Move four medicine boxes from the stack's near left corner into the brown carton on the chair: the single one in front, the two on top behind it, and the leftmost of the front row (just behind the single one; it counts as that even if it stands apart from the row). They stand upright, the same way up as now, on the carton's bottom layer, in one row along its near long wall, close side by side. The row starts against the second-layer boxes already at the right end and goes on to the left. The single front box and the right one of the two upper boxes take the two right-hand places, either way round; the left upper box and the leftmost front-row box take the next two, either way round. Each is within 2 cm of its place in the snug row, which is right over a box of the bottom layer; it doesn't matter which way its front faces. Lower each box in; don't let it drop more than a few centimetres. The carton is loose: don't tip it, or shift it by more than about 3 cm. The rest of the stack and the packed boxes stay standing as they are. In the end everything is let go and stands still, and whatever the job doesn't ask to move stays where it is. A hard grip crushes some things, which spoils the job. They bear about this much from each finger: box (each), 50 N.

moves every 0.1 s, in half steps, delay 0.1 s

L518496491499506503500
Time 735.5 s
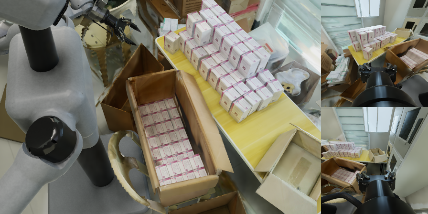C559 R524715283567558547558499419088e385686257 L475755499579560485482499402088e345710454

L533494481499514503500
L550488470498524505500
L557488465497526508500
L548488475498520505500e533470579
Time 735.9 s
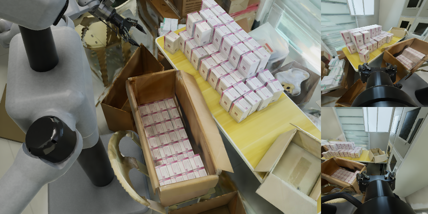C559 R524715283567558547558499419088e385686257 L483753494575562475471497404088e350708464

L545488472499522509493e538456588
L547492467500528517493
L534490476500520511495
L528492483502518512500
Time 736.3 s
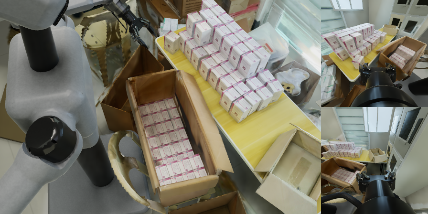C559 R524715283567558547558499419088e385686257 L492750488565567463456494411083e360700483

L530494478503524520500e566424588
L537482484509528522494e584398600
L527492492512524525494
L518496502515520527493
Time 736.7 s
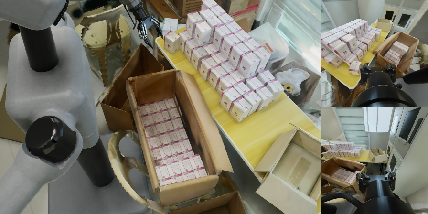C559 R524715283567558547558499419088e385686257 L498748484548576457443490419079e373686499

L517494511516520526500
L516496524519516527494e596394542
L512498536522514528500
L511500545525510525495
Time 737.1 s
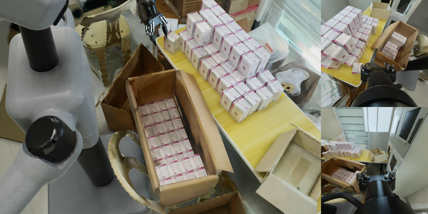C559 R524715283567558547558499419088e385686257 L501747486527589462435487425072e392666509

L515500554528508523500
L514504559529506521495
L516504558526504518500
L509504539518502512500e553448492
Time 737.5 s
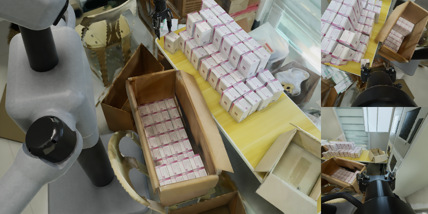C559 R524715283567558547558499419088e385686257 L505747497510597479432492427067e409650511

L509504533516502509500e543454490
L509502535516502507500
L510500531513500506500
L508502525510500505500
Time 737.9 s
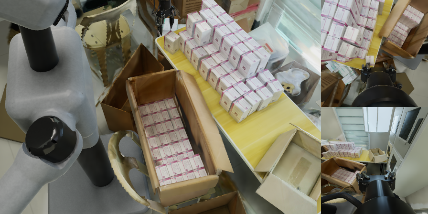C559 R524715283567558547558499419088e385686257 L506748504504599490432495427066e418642509

L505502519508500505500e530466488
L503502514505500502500e525464486
L503500514507500502500
L501500514505500502500
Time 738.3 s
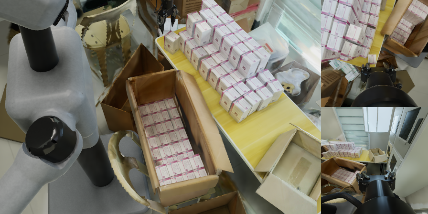C559 R524715283567558547558499419088e385686257 L508748507502600495432498427066e424637507

L504500511505502502500
L505502513505500502500e527470485
L504502511505500502500e529462480
L501498513
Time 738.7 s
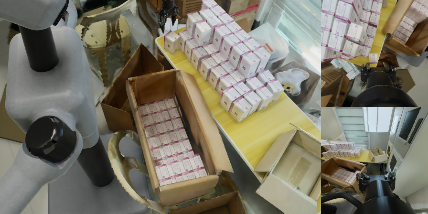C559 R524715283567558547558499419088e385686257 L508749509500600498431499427066e427634506

L500498506
hold
hold
hold
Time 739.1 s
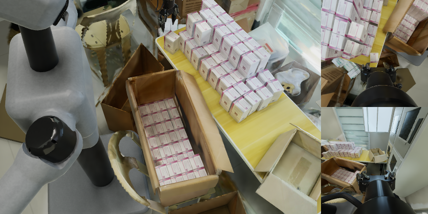C559 R524715283567558547558499419088e385686257 L508749510500600500431500427066e429631504

hold
L511514500
L523530500500498500500
L522546500
L518552502e552498484
L506546500e545490483
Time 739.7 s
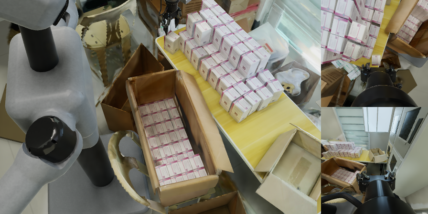C559 R524715283567558547558499419088e385686257 L513755510501600499432500427066e434633504

L496534506
L493530505
L496528501
L500524500e527492487
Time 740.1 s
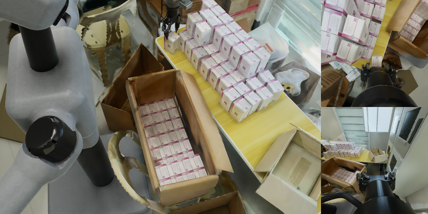C559 R524715283567558547558499419088e385686257 L513762510500600500432500427066e440632502

L500522500e530486484
L496512506503500501475
L495506504503498501475
L498502501501500502483
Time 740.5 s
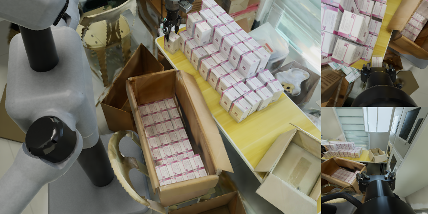C559 R524715283567558547558499419088e385686257 L513765510500600500432500426054e444631500

L499502498500500500492
L497502499500500500492
L497502499500500500492
L496480495
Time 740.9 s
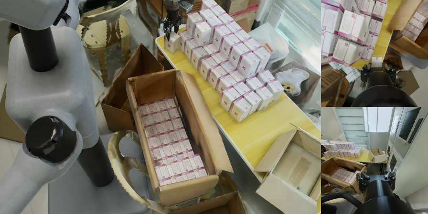C559 R524715283567558547558499419088e385686257 L514765510500600501432501426049e444631500

L495460491
L499428481
L496410467e478430470
L499406447e482420460
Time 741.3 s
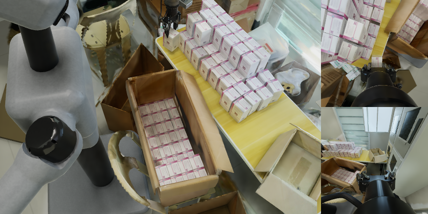C559 R524715283567558547558499419088e385686257 L512755507499600500433500426049e440626498

L497410437
L497426437
L499438442e492444458
L500466466e502460467
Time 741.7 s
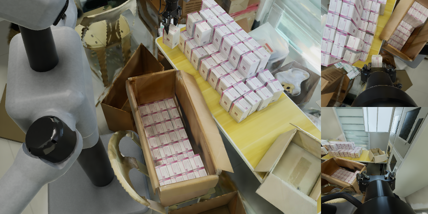C559 R524715283567558547558499419088e385686257 L511739495500600500433500426049e437613492

L500488496
L497502503
hold
hold
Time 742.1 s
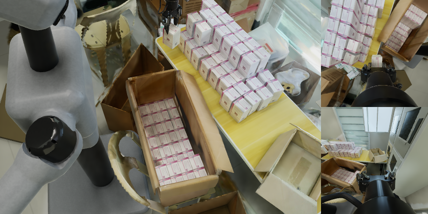C559 R524715283567558547558499419088e385686257 L511736493500600500433500426049e437609488

L506498493500506500490e505498496
L524494467502520499490e519494488
L544488431506538498490e537490475
L560488389507558497490e555488464
L562492350508576499490e572490453
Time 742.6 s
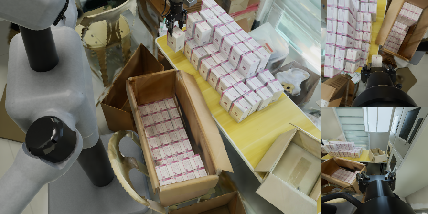C559 R524715283567558547558499419088e385686257 L518735484502600503419503441049e442608485

L554500312507588502490e583494442
L535510281506598504490e592500432
L508520261503604507490e596508426
L476526250502608510490e594518421
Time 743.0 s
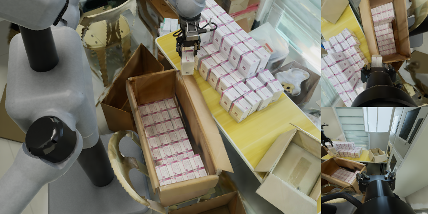C559 R524715283567558547558499419088e385686257 L528735445504600507400504503049e458607473

L448528254499608509490e589526419
L422526264497604510490e580530420
L406522290497596508490e571534423
L401516317494586507490e561536431
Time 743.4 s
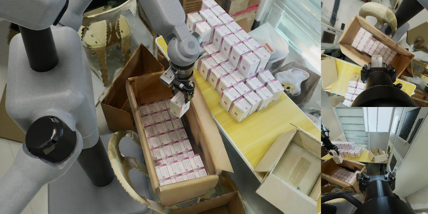C559 R524715283567558547558499419088e385686257 L517740398503600505430499571049e475611457

L406508356494570507490e547532443
L425502396495552504490e532526455
L455500438496530501490e520516473
L482500475498512501490e508508488
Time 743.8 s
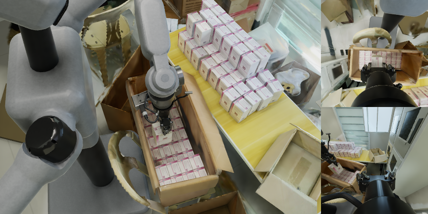C559 R524715283567558547558499419088e385686257 L501742371501600501468500595049e484617446

L496500495
hold
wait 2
L499522498
L499544498
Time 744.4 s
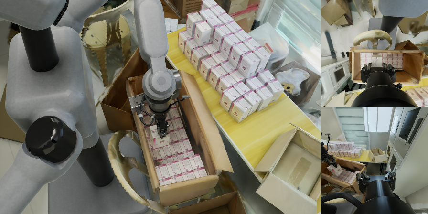C559 R524715283567558547558499419088e385686257 L500742369501600500472500596049e486619445

L496562501e534564506
L499570503e539580513
L493570498
L497570499
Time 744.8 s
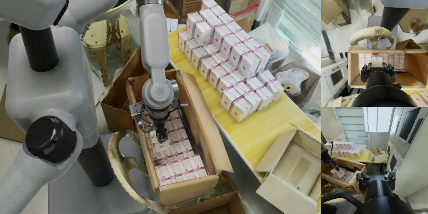C559 R524715283567558547558499419088e385686257 L499755370501600500472500596049e492630445

L500572500e526578505
L501574502e527592513
L495546498
L498544501
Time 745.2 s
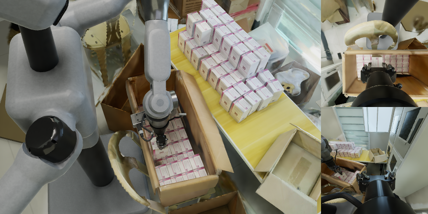C559 R524715283567558547558499419088e385686257 L499768369500600500473500596049e496644445

L504560500e512572508
L499576503e511592511
L493546498
L500544500
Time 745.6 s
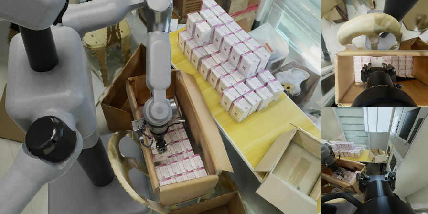C559 R524715283567558547558499419088e385686257 L498780369500600500473500596049e498657446

L507560502e500568506
L501576504e498584507
L494548500
L500546500
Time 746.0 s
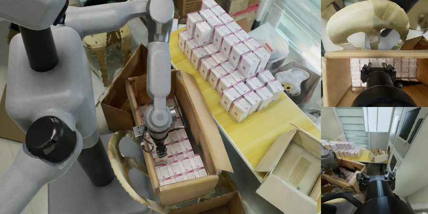C559 R524715283567558547558499419088e385686257 L498791369500600500473500596049e498668447

L504560500
L500550504e496546500
L499534503e493538505
L502528499
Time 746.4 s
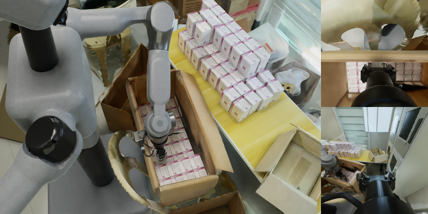C559 R524715283567558547558499419088e385686257 L498800369501600500472500596049e498676446

L503530503
L503528503
L502516499500498500514
L502506499500498500509
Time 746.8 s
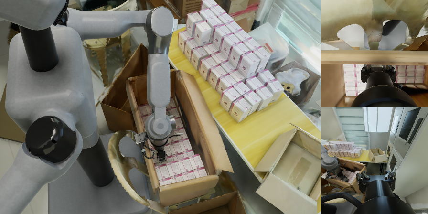C559 R524715283567558547558499419088e385686257 L499805370500600500472500596050e498680445

L502502499500500500506
hold
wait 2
L501480502
L501458502
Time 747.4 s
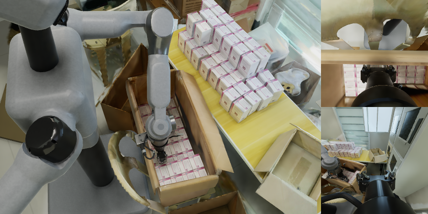C559 R524715283567558547558499419088e385686257 L499805370500600500471500596057e498679445

L500432500
L501422502
L504404505500498500500
L506390510500494500500e491450542
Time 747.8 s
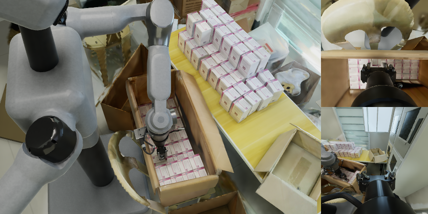C559 R524715283567558547558499419088e385686257 L499792370500600501471499596057e498671449

L510382515497492499500e485450551
L507384519497492499500
L511386522499490498500
L511386524499490498500
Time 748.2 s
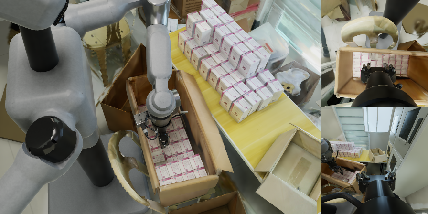C559 R524715283567558547558499419088e385686257 L500769374499600501465499594057e495660457

L514386525499490498500
L514386525499490498500e469412531
L513386523499490496500e463402525
L517384528500490496500
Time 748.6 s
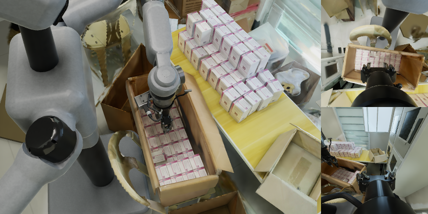C559 R524715283567558547558499419088e385686257 L502747379499600500458499591057e489646464

L512396525501490497500
L512406521499492498500e456418515
L509446512e467438504
L514480508
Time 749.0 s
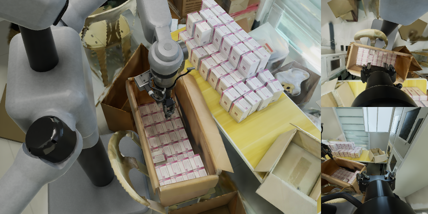C559 R524715283567558547558499419088e385686257 L503727383499600500453499588057e483631468

hold
hold
hold
L507502508500494500500e498500505
L528508528501482504500e493498509
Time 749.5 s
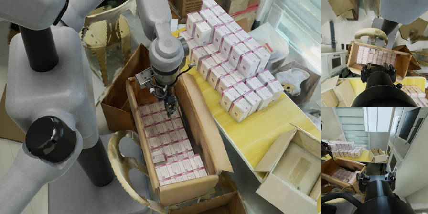C559 R524715283567558547558499419088e385686257 L504726384500600500452500588057e481629468

L557516559502464510500e485494517
L586522595502446512500e480492525
L606524630504432511500e473492530
L615526664504422509500e470492533
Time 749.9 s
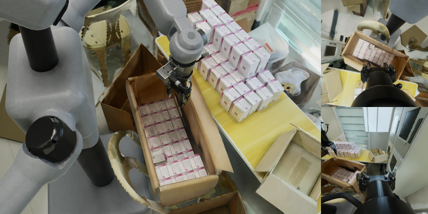C559 R524715283567558547558499419088e385686257 L516730397492600501429494571057e478628471

L618522699504416505500e466490535
L611516731505412502500e464492535
L598508752506412498500e465492533
L577498764508416493500e465494533
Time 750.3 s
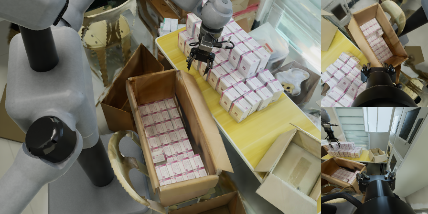C559 R524715283567558547558499419088e385686257 L537734437488599496402489519057e472626478

L552486761510424492500e467496530
L529478742509432490500e471498524
L514474707509444490500e474498521
L502476660509460490500e481498516
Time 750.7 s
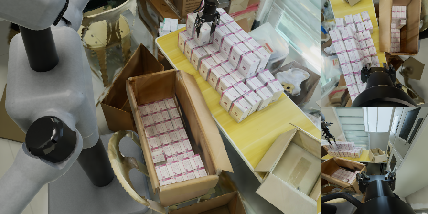C559 R524715283567558547558499419088e385686257 L547732486496600497405495468057e465625484

L498482595506476493500e487498510
L498492539502490499500e495500504
L499498509
hold
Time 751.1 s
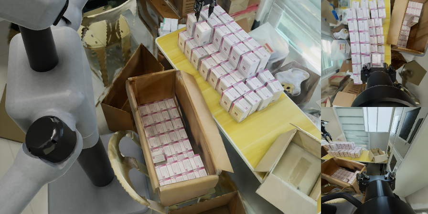C559 R524715283567558547558499419088e385686257 L547729504500600500411500454057e463625486

L500500496
L500500496
hold
hold
hold
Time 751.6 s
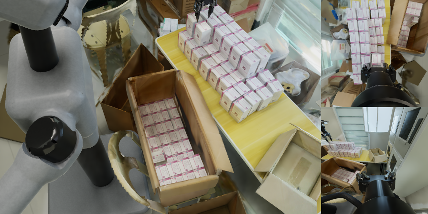C559 R524715283567558547558499419088e385686257 L547729503500600500411500454057e463626485

hold
L505516492
L509534486
L505540490
L501538497
L500534500
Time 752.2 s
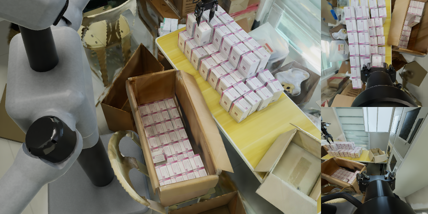C559 R524715283567558547558499419088e385686257 L548735502500600500411500454057e465628485

L498532501
L498526501
L497524499
L497514499500500500484
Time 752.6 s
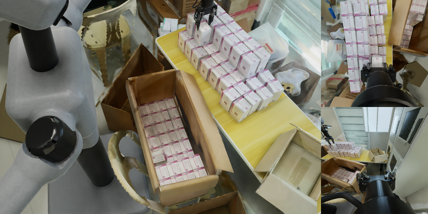C559 R524715283567558547558499419088e385686257 L549740502500600500411500454057e467630486

L497506499500500500484
L499502503499500498489
L499502503499500498492
L499500503500500500492e500494496
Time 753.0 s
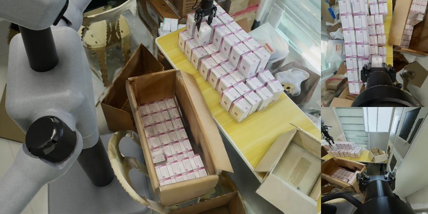C559 R524715283567558547558499419088e385686257 L548742501500600500411500454049e467631486

L498500501500500500493e502494495
L495486498
L489470494
L483456485
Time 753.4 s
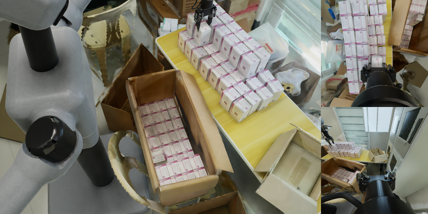C559 R524715283567558547558499419088e385686257 L548740501500600500411500454049e466629485

L478450476
L485468482
L496488495
hold
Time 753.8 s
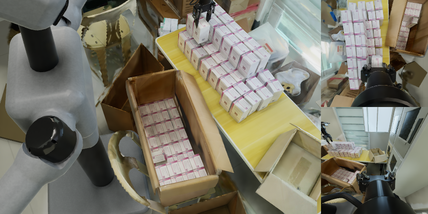C559 R524715283567558547558499419088e385686257 L545733497500600500411500454049e462624486

L497502503
hold
hold
hold
hold
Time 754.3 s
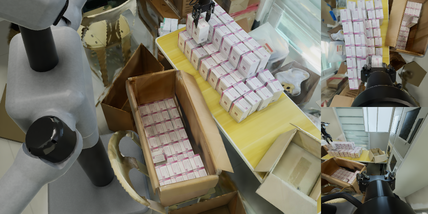C559 R524715283567558547558499419088e385686257 L545733498500600500411500454049e462623485

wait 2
L503500486500504500490e502496495
L509502445502518499490e508492488
L513506390503538501490e517486476
L512508332501556502490e525482465
L501510292502570499490e528478457
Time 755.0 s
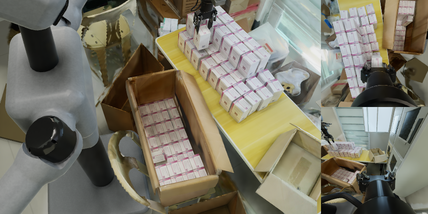C559 R524715283567558547558499419088e385686257 L546734484500600501404500470049e464622482

L478512262502582499490e530474450
L446514244501592502490e533474442
L414516246501596502490e532474438
L383518258501598502490e529474435
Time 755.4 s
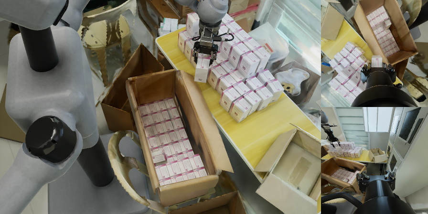C559 R524715283567558547558499419088e385686257 L541737437502600502404501529049e470617472

L356518283501596502490e525476437
L340518320499590503490e520480441
L341516360500582504490e516482447
L356514399500570504490e514486454
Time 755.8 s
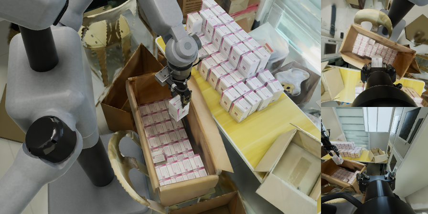C559 R524715283567558547558499419088e385686257 L514740396502600501443500582049e475612460

L384510433500552504490e508490465
L427506466499530503490e505494479
L471502486500512500490e502498493
L495500498
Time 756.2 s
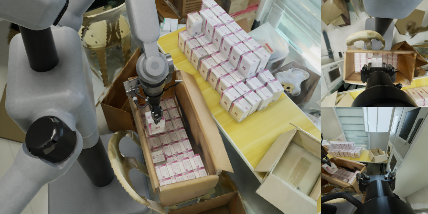C559 R524715283567558547558499419088e385686257 L494742384500600500470500596049e477611454

hold
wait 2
L499522498
L499544498
L496564501e542558508
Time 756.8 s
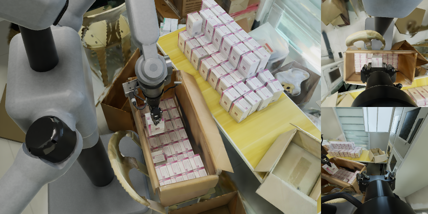C559 R524715283567558547558499419088e385686257 L494744384501600500472500596049e478613453

L500570504e546574514
L494570500
L497570499
L498572501e534572504
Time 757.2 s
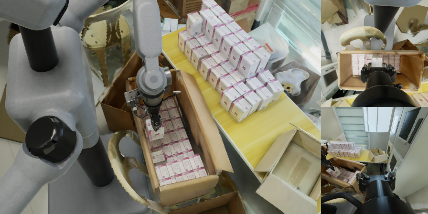C559 R524715283567558547558499419088e385686257 L494758384501600500472500596049e486624453

L499574503e533584513
L496546500
L497546499
L504560499e519570510
